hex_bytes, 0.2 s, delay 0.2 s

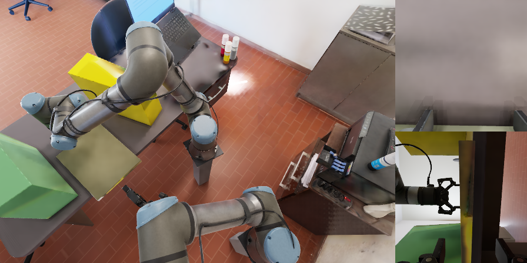R -307 874 183, -77 1 64, 1 100 1, 61. L -602 874 431, -4 100 4, 64 0 77, 88. Camera 881, 0 88 47, 100 0 0

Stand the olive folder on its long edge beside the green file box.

80C7F38F08057FE8105E384180B619800800800000
